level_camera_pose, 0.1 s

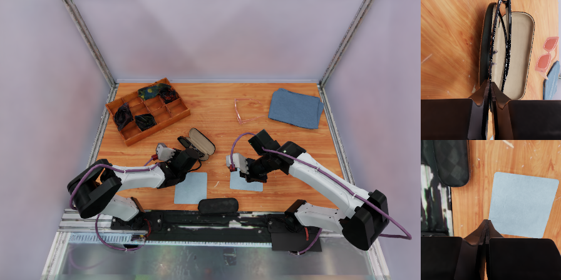R 126 828 313, -53 84 -3, -4 1 100, 0. L -101 896 460, -1 56 83, 43 -75 51, 3. Camera 952, -2 86 51, 100 2 0
R532707328447584497496501600000 L475724365499556583543425551003

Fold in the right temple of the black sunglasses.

L476726364503555583543424549000
